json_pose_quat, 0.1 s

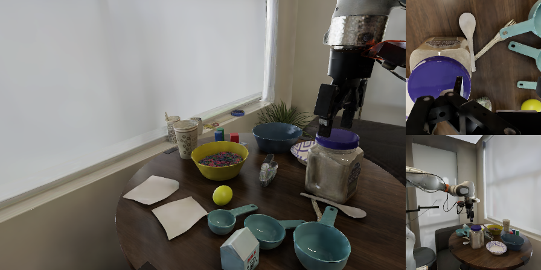R 462 103 198, 5 8 -100, 12 99 9, 88. Camera 301 620 408, 68 -62 -38, -70 -71 -8
{"arm": {"position": [0.462, 0.103, 0.198], "rotation": [0.022, 0.060, 0.997, 0.042], "gripper": 0.088}}

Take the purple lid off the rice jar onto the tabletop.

{"arm": {"position": [0.484, 0.071, 0.198], "rotation": [0.008, 0.052, 0.998, 0.026]}}
